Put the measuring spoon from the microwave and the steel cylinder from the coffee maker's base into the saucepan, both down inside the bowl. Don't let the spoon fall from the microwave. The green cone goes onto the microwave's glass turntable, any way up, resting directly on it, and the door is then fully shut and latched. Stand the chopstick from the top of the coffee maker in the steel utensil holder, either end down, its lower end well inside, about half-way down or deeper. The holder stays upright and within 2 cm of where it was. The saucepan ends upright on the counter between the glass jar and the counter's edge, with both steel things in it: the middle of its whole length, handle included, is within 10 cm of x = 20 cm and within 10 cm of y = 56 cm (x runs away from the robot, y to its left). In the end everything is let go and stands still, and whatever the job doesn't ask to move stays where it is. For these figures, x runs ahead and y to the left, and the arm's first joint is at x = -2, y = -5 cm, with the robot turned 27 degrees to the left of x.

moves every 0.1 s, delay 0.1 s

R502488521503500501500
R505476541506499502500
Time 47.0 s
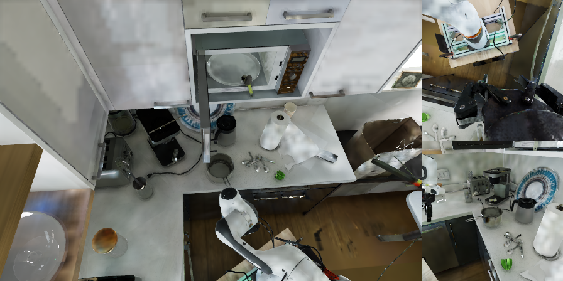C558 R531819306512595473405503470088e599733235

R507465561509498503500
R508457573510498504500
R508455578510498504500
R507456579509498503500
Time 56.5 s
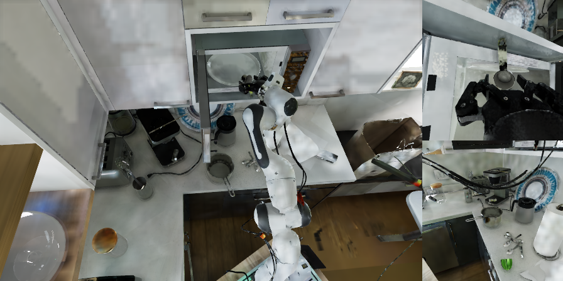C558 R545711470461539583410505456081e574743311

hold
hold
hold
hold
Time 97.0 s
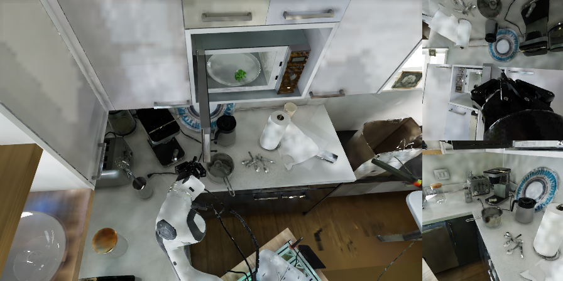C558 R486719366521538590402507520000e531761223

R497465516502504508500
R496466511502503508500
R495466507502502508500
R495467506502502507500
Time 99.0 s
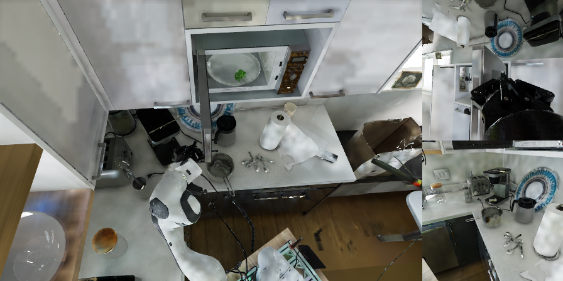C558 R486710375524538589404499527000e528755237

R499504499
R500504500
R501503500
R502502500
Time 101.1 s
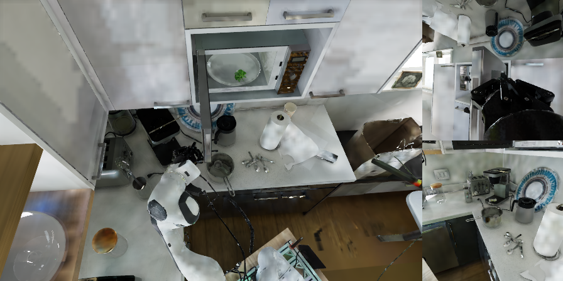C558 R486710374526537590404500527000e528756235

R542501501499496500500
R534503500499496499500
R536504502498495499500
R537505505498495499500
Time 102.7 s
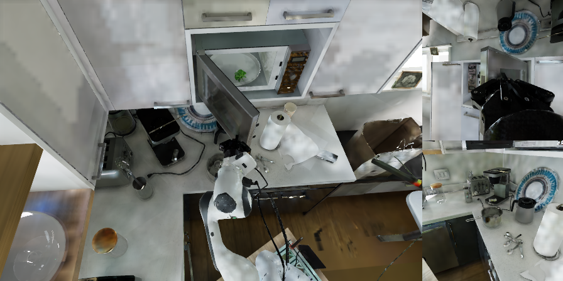C558 R532709384517535592402499518000e544748225

R529504528497492500500
R521504523497493500500
R521505527497493500500
R521504530498493499500
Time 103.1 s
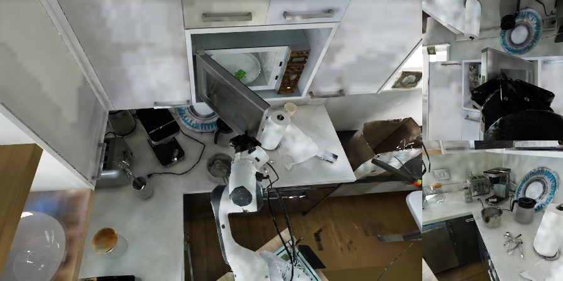C558 R540709389514536592401499516000e548745227

R525504534498492499500
R517504528498493499500
R518504531498493500500
R518503535498493500500
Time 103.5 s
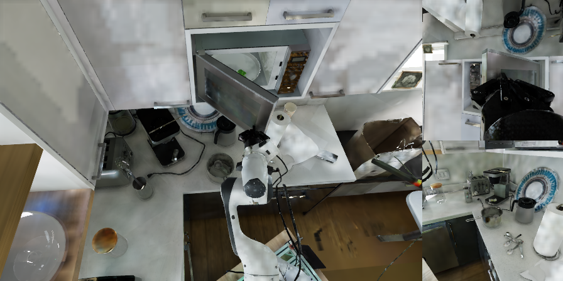C558 R550710397511536593401500512000e553739232

R521502539498492500500
R514501532498493500500
R513500537498493500500
R512497541498492500500
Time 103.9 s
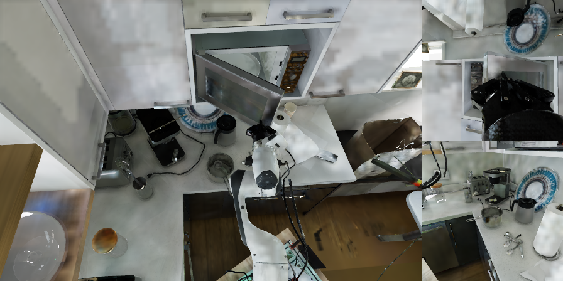C558 R557711404509536593400500510000e557736237

R514496546499492500500
R509495538499493500500
R510496542499493500500
R509496545499492500500
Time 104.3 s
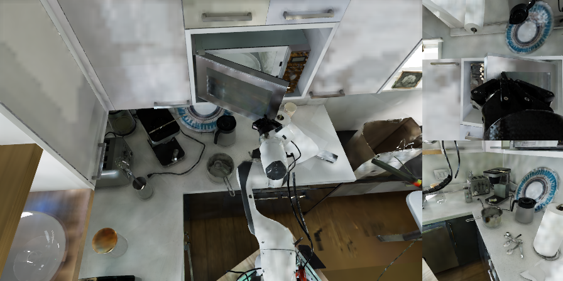C558 R564712414506536593400499506000e563731246

R511495550499492500500
R507495542499493500500
R506495546499493500500
R506494549499493499500
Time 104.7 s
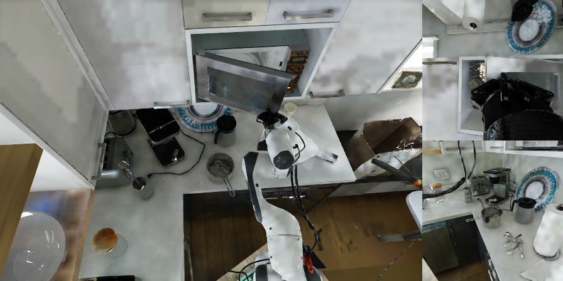C558 R568712423503537593400499503000e567729254

R507494554499493499500
R507494559500493499500
R507495563500493499500
R504494559500493499500
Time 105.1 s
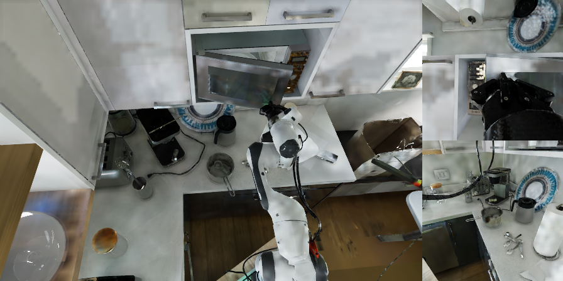C558 R571712434500538593400499500000e573728264

R501494558500493499500
R499493554500494499500
R498493549500494499500
R497493538500495500500
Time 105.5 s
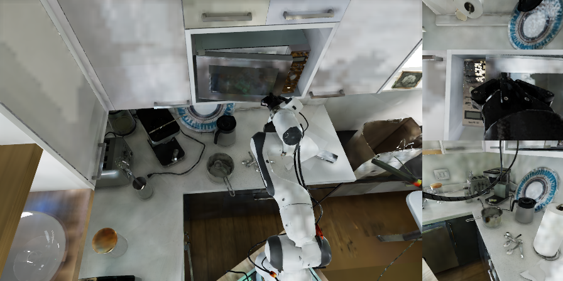C558 R573712449496537593400501495000e580728278

R497494532500496501500
R497495528499497501500
R497495527499497501500
R497495528500497502500
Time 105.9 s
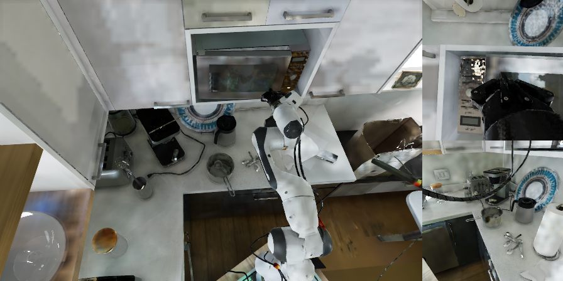C558 R573712453495538592400502494000e583730285

R497495530500497502500
R497495530501497502500
R497495531501497502500
R497495530501497503500
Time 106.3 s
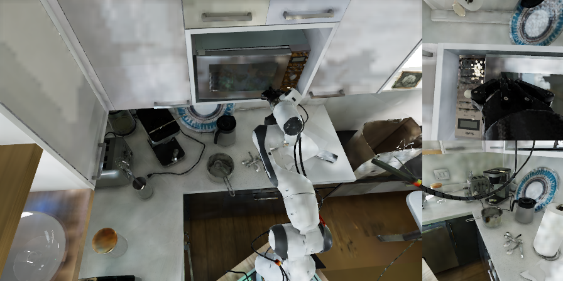C558 R573712456495538592400502493000e584730288

R497495527501497503500
R497495522501498502500
R500500500500500500500
R500500500
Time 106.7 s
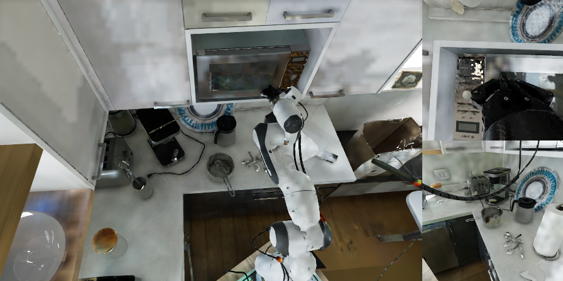C558 R573712458494538592400502493000e585731290

R500500499
hold
R498502484
R495503470
R493506456
R495507457
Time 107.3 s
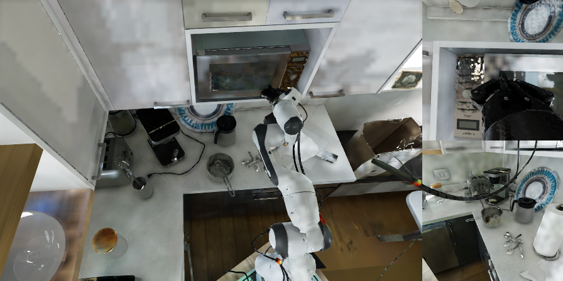C558 R572711455493537593400500492000e583730287

R490515457497500502539
R484524460496500505539
R478531462496499507536
R482526471497499505527
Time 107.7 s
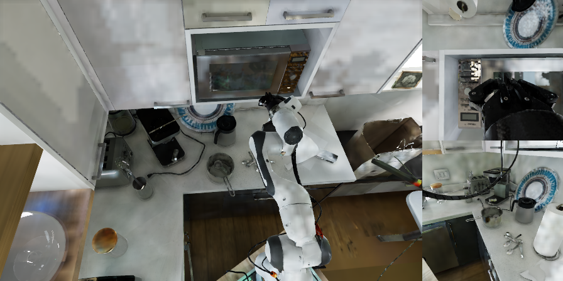C558 R568714443491538592400495492021e578728275

R477529478496498507518
R473531483496497510509
R467536487495496513500
R473529491496497510500
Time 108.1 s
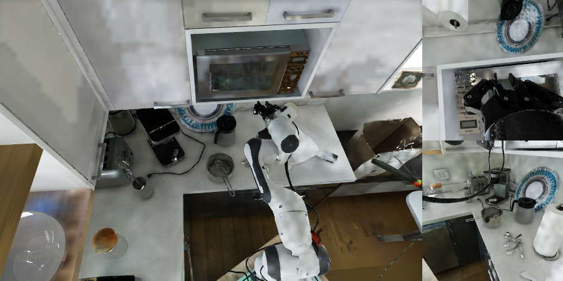C558 R562720438486540591401486491039e575727269

R471529491496496511500
R469530491496496512500
R464533490495496514500
R470526491496497510500
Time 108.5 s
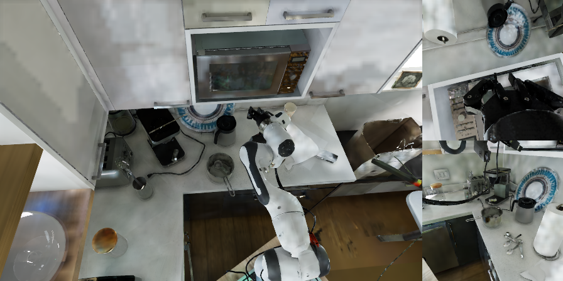C558 R554729436478542588404473489039e575727267

R469527491496497511500
R467527490496496513500
R463531490496496515500
R470525492497496511500
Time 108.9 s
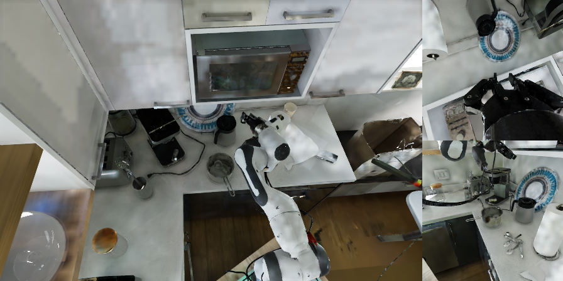C558 R545737434471542586409460489039e575727266

R468525494496496511500
R465525496495496512500
R461527498494495514500
R456528502493495515500
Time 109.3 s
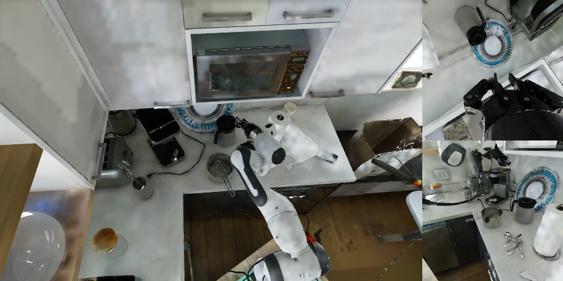C558 R535745431462542583416446489039e575727266

R453528507492495516500
R456525509493495515500
R454523514492495516500
R451519517491494517500
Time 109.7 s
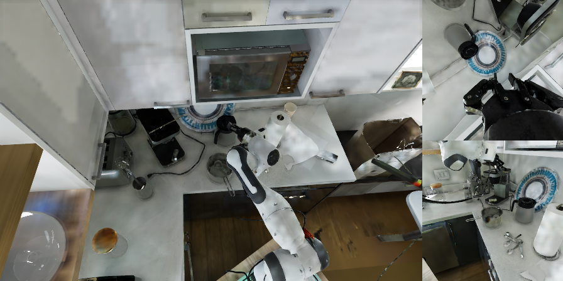C558 R525754430454543578426433493039e576727270

R454513519492494516500
R451511523491494517500
R448510525489493518500
R451508523489493517500
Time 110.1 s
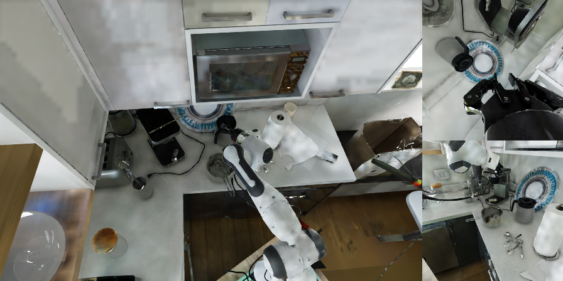C558 R516759433447543573434425496039e575728276

R448507526488493518500
R446506527488493519500
R449503526489494518500
R448504527488493518500
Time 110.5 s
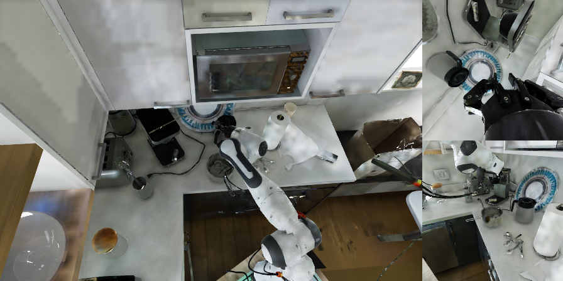C558 R503764438438543566447415504039e575731287

R446504528487493519500
R450502526488493518500
R449503527488493519500
R450503527488493519500
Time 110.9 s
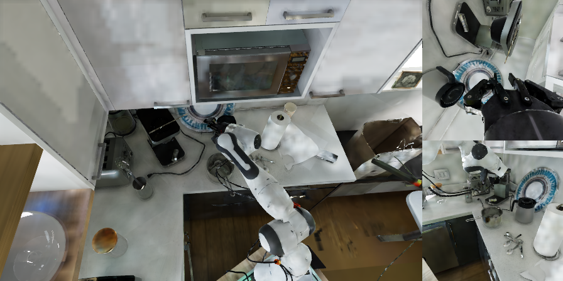C558 R492767444430541558458410513039e574735297

R452502525489494518500
R462499521492495514500
R466497518493495513500
R468496515493495512500
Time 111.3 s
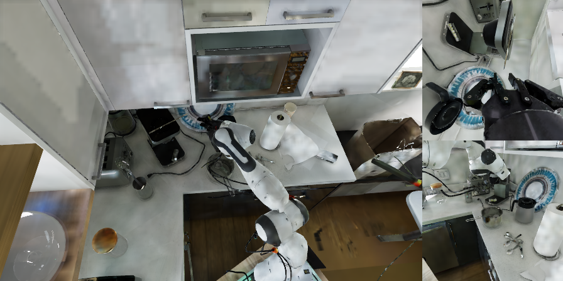C558 R484770448424538553468408520039e572740306

R470495513494495512500
R472495512494495511500
R474496511495496510500
R476496510495496509500
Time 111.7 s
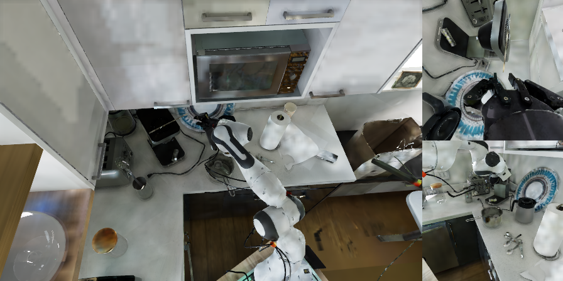C558 R479771451421536550473407524039e571743310

R478495509496496508500
R478495508496496508500
R479495507496496508500
R481496506496496507500
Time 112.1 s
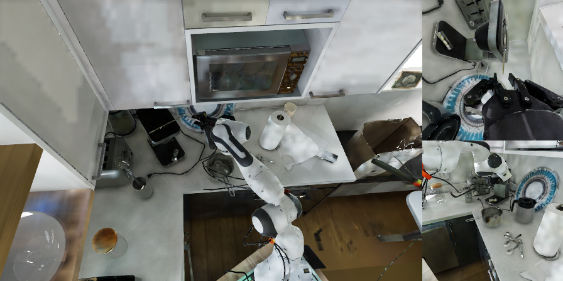C558 R476771452420534549477407527039e570746313

R484495505497496506500
R487495504498496505500
R488494503498496505500
R488494502498497504500
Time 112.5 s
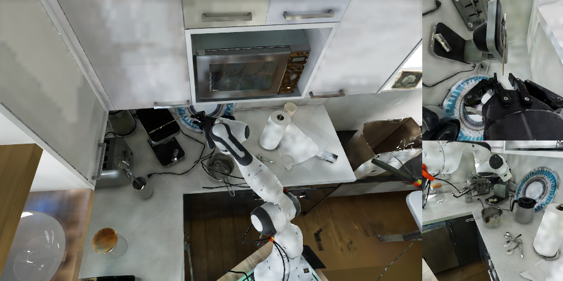C558 R475772453419533548478406528039e569747315

R489494501498497504500
R491495502499497504500
R493497502500498502500
R497499502
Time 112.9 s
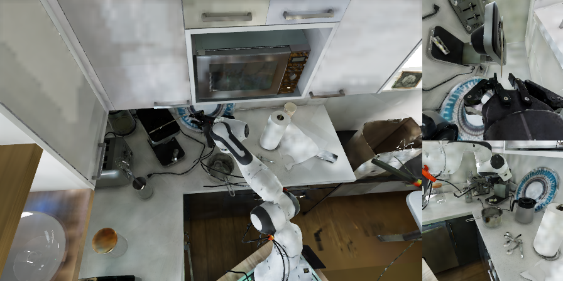C558 R472770453417531545480406529039e569748316

hold
hold
hold
R500500498
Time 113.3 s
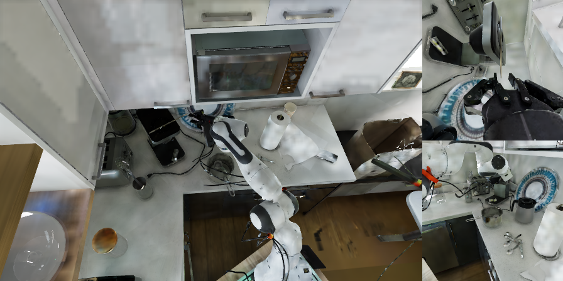C558 R472770454416531545481406529039e569749317

R501500498
R501501498
R501501498
R501501498
R501501498
R501501498
R501501498
R501501498
R501501498
R501501498
R501501498
R501501498
R501501498
hold
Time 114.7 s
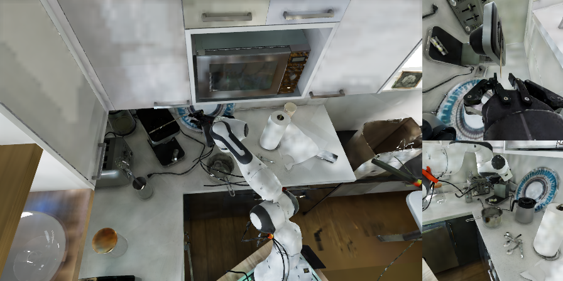C558 R471770454416531545481406528039e569749317

hold
hold
R502500501
R502500501
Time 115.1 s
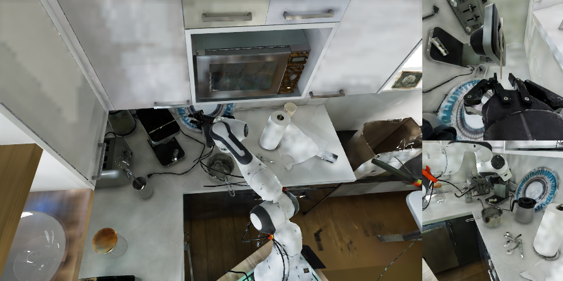C558 R471770453416531545480406528039e569749316

R502500502
R501500501
hold
hold
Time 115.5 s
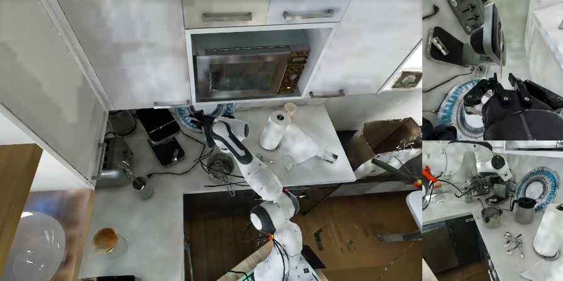C558 R472770453416531545480406528039e569749317

hold
R490503507
R482507512
R476509516
R478508517
R479508520
R481506521
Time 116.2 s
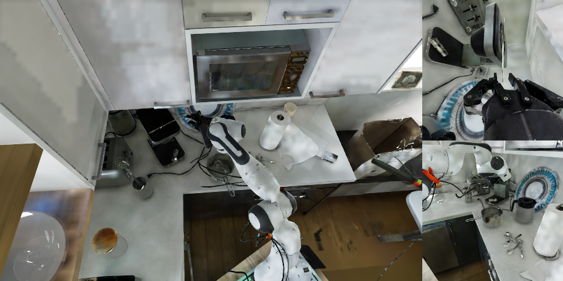C558 R467772453416532545479406528039e567750318

R483505521
R483504520
R484503519
R485503519
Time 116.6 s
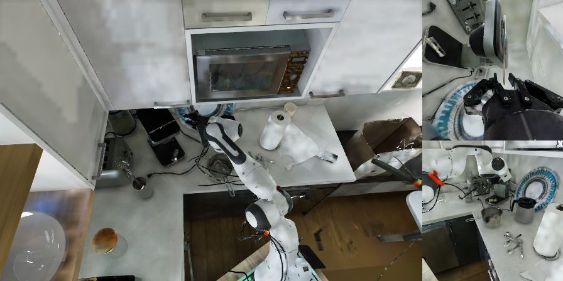C558 R464774455416532544479406528039e565754320

R485503518
R486504518
R488504516
R490503514
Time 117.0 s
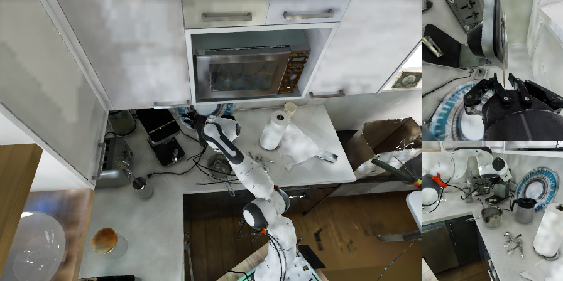C558 R461775457416531544480406528039e562757322

R492502513
R494501511
R494501511
R494502510
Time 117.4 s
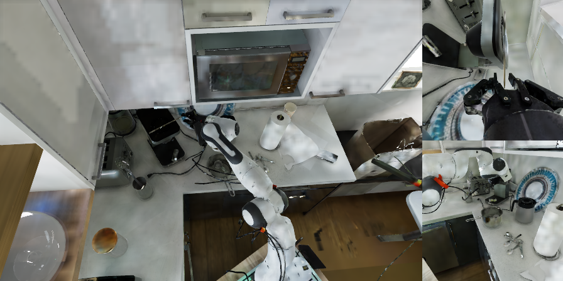C558 R461775458416531545480406528039e561759324

R495500509
R497496508
R500491506
R502489504
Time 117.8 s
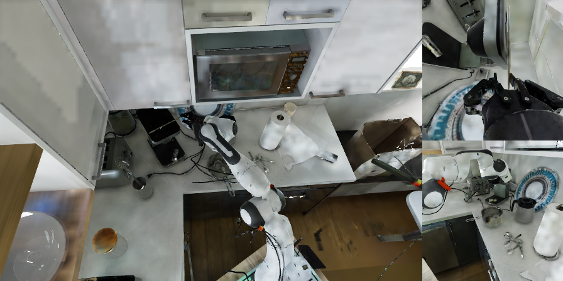C558 R459777460417532545480406529039e560761325

R502491501
R501495499
R500500498
R500502497
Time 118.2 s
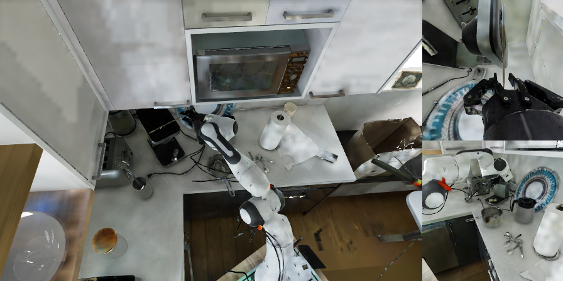C558 R459774461416530546481406528039e560762325

R500503497
R500503497
R500503497
R500503498
R500503498
R501502498
R501502498
R501501498
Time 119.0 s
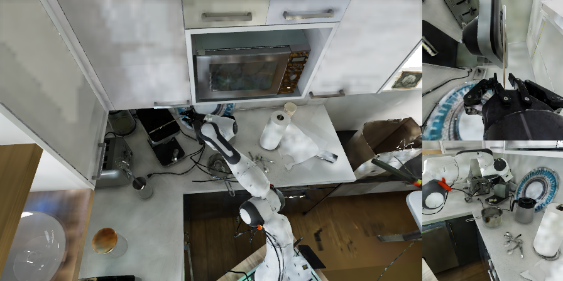C558 R459775461416531545481406528039e560762325

R501500498
R501499498
R501498499
R501498499
R502498499499500500460
